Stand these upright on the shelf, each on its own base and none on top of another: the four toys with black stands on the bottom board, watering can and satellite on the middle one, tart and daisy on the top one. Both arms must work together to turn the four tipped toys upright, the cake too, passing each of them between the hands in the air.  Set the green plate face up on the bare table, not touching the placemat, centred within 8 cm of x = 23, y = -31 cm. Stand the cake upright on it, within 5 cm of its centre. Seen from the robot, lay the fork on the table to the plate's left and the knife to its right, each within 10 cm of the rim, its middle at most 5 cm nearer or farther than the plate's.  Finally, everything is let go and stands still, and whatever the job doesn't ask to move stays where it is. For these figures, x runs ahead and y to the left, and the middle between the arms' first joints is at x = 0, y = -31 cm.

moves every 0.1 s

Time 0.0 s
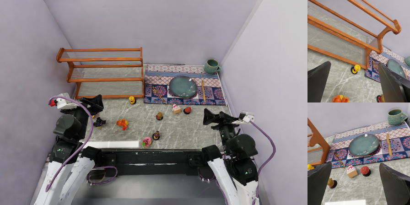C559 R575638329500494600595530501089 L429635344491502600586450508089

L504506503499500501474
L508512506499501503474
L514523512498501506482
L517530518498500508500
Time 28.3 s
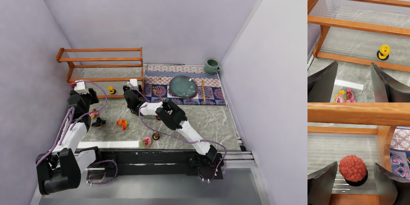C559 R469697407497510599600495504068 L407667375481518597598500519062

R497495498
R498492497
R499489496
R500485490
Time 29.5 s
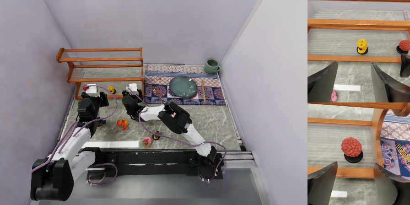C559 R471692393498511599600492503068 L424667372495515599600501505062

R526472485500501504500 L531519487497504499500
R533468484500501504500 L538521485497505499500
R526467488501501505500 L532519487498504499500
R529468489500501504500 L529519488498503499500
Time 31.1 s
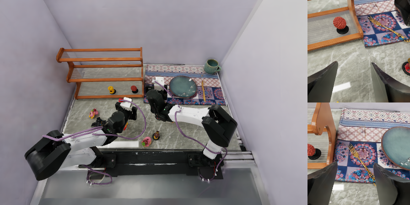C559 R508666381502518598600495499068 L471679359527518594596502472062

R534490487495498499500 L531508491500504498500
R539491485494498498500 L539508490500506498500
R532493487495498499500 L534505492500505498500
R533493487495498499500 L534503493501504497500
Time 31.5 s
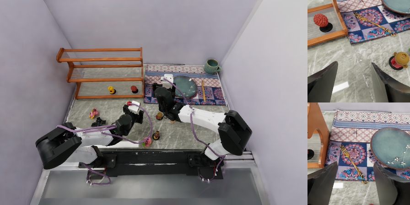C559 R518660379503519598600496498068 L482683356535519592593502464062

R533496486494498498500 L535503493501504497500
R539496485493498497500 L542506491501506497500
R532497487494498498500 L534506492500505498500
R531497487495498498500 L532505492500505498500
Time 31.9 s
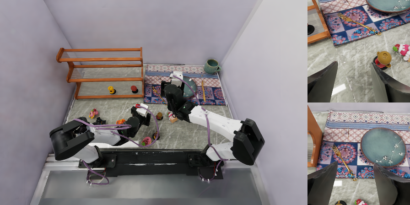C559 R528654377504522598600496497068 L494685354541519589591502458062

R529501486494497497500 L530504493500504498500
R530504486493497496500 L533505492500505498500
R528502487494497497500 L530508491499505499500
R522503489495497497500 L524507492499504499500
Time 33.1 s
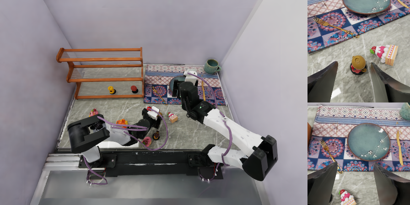C559 R543649373505528596600494497068 L509686351550517585586501449062

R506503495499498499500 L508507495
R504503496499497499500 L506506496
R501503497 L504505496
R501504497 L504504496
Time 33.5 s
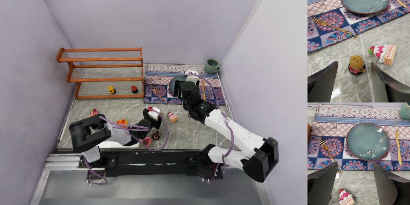C559 R544649372504529596600494497068 L511687350551517584586501448062

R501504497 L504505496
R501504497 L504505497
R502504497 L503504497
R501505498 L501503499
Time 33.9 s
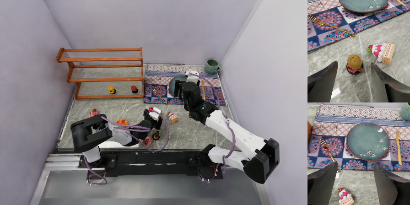C559 R544649372503529596600494499068 L512688349552518584585501448062

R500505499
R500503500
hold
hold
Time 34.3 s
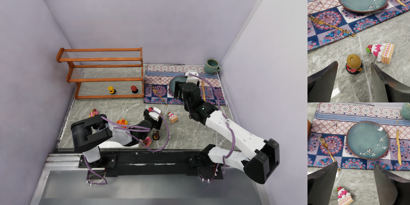C559 R544650371502530595600493500068 L512688349552518584585500448062

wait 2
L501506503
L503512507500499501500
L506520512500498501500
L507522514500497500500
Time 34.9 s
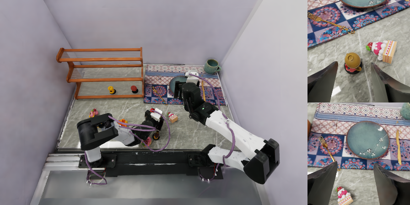C559 R544650371502530595600493500068 L513692350551519584585501448062

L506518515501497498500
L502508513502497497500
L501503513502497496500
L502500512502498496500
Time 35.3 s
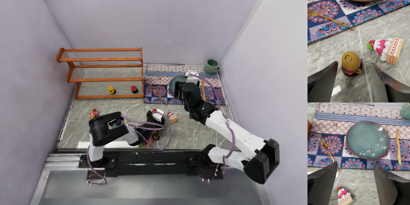C559 R544650371502530595600493500068 L515699353549520585586502449062

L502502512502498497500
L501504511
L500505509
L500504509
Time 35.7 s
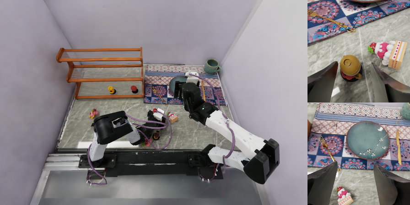C559 R544650371502530596600493500068 L516701355548519585587501451062

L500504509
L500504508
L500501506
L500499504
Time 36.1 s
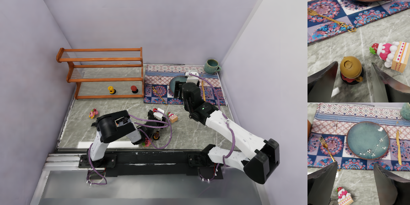C559 R544650371502529596600493500068 L517703357548519586587501451062

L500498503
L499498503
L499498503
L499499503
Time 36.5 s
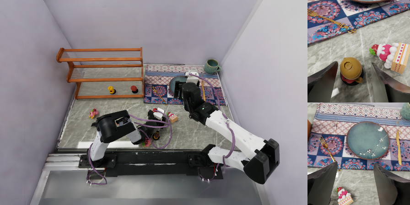C559 R544650371502529596600493500068 L517702357547518586588500452062

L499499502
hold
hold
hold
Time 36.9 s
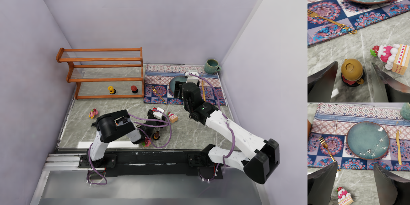C559 R544650371502529596600493500068 L516702358548518586587500451062

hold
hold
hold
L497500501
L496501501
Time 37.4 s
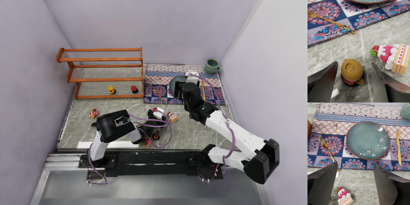C559 R544650371502529596600493500068 L516702358548518586587500451062

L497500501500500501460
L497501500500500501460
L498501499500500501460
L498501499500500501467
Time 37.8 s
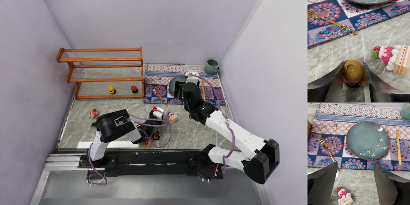C559 R544650371502529596600493500068 L516702358548517586587500451034

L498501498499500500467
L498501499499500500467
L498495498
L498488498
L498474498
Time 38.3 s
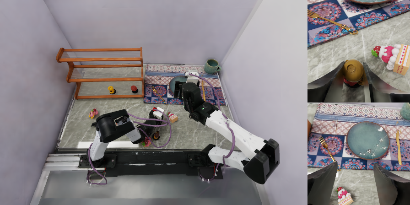C559 R544650371502529596600493500068 L516702358548518586587501451034

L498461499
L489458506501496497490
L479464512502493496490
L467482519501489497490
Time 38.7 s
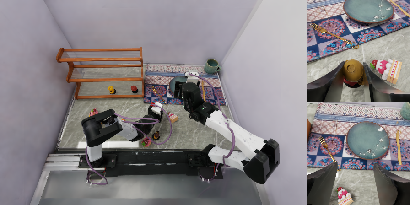C559 R544650371502529596600493500068 L514688360547513588588497453034

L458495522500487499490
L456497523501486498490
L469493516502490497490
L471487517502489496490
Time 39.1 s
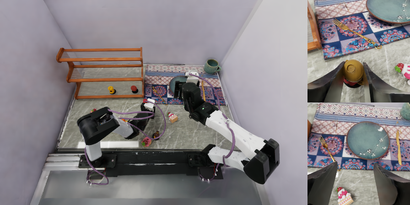C559 R544650371502529596600493500068 L501690367536515592593499464034

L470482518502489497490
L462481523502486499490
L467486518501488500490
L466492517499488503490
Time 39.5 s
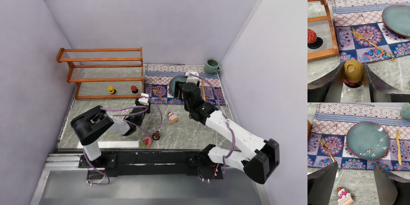C559 R544650371502529596600493500068 L493685373527512596596497474034

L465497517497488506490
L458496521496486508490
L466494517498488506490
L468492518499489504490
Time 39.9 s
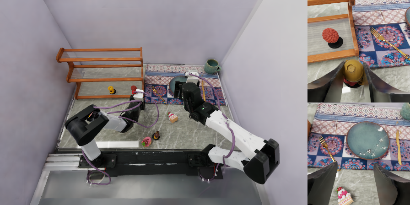C559 R544650371502529596600493500068 L481686379514517598599503486034

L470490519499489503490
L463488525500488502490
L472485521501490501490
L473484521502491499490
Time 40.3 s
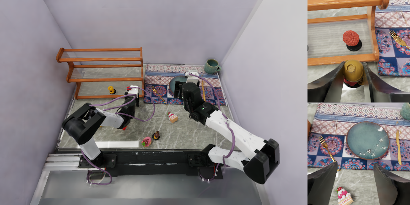C559 R544650371502529596600493500068 L470686385502519598600506497034

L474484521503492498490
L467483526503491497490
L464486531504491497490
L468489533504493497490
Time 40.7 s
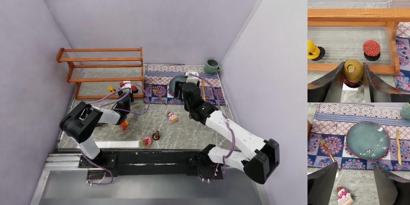C559 R544650371502529596600493500068 L459685390492518598600505507034

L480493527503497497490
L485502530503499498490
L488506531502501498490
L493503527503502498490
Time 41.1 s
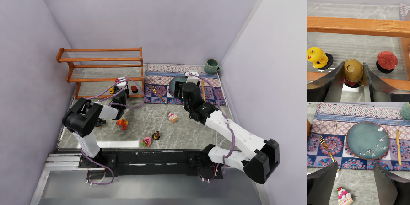C559 R544650371502529596600493500068 L451687398488518598599504512034

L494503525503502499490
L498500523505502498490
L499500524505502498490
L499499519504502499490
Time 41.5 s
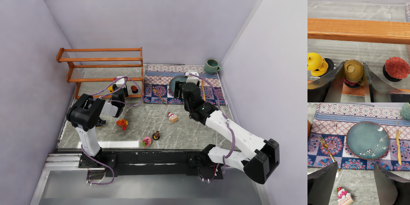C559 R544650371502529596600493500068 L447691403488519597599504511034

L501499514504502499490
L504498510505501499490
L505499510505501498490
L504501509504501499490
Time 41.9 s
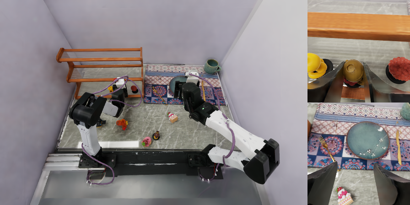C559 R544650371502529596600493500068 L446695405489519598599504511034

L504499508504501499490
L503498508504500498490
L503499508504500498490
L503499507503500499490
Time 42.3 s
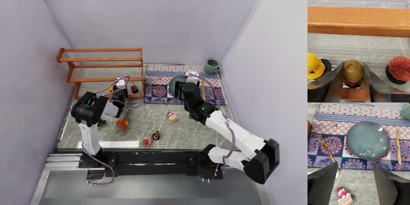C559 R544650371502529596600493500068 L447695405489517598599503510034

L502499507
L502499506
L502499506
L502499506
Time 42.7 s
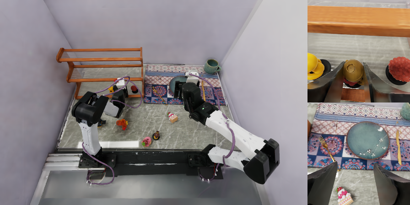C559 R544650371502529596600493500068 L447696406489517598599503510034

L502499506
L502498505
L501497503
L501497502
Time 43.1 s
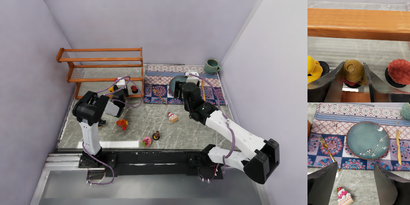C559 R544650371502529596600493500068 L447696407489516598599503510034

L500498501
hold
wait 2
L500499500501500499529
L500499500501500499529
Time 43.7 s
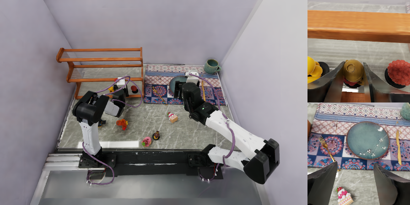C559 R544650371502529596600493500068 L447695407490516598599503510047

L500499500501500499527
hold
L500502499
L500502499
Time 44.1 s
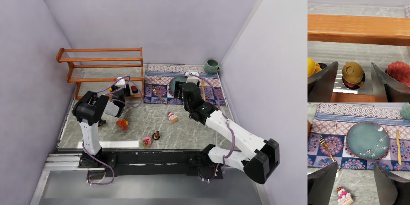C559 R544650371502529596600493500068 L447695407490515598599502510061

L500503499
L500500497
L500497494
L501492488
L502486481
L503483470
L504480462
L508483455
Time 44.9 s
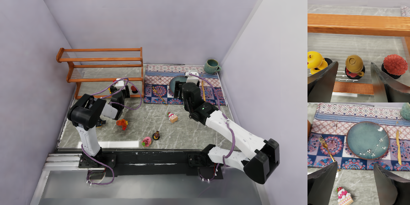C559 R544650371502529596600493500068 L448690400491514599600502509061

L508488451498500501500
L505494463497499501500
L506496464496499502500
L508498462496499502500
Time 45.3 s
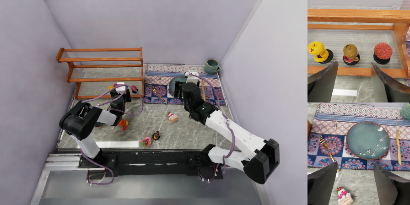C559 R544650371502529596600493500068 L452686390493513599600503506061

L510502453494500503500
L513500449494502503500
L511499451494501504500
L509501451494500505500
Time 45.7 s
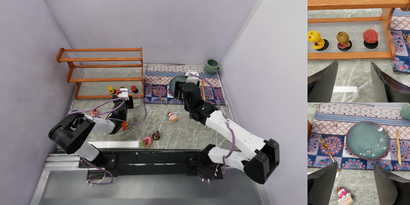C559 R544650371502529596600493500068 L458683378498515599600504501061

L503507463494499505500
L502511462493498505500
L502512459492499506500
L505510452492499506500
